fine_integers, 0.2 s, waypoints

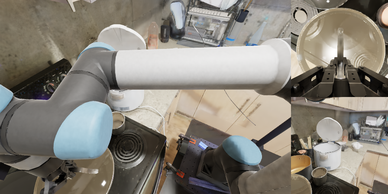R 452 355 467, 0 0 -100, 53 -85 0, 12. Camera 222 343 885, 32 -58 -75, -88 -48 0
45241,35526,46654,30179,8701,-85,1207

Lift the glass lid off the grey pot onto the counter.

46156,35932,39167,30183,8682,-125,40
